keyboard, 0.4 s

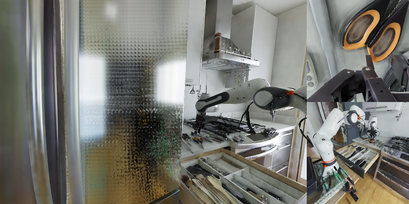R 398 353 1054, -8 98 16, -92 -1 -39, 31. Camera 429, 0 9 100, 100 -3 0

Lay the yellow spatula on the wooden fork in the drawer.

> a26 r1 s38 k4 e4 l1 x1
